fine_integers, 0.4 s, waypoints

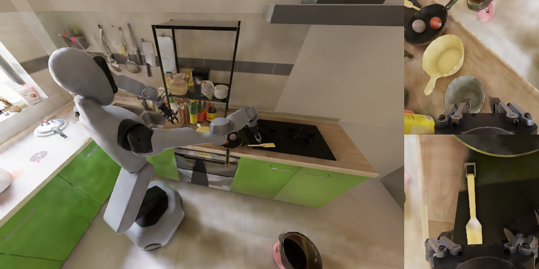R 667 -638 69, 27 -43 -86, 85 53 0, 90. L 426 -9 135, 15 -56 -82, -91 24 -33, 32. Camera -219 -652 861, 61 38 -69, 52 -85 0
66686,-63755,6914,12855,23136,-3522,8980,42561,-919,13546,16147,-22962,8358,3191

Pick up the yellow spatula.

66783,-64118,1308,12613,23294,-3443,8980,42558,-896,13558,16169,-22954,8340,3174
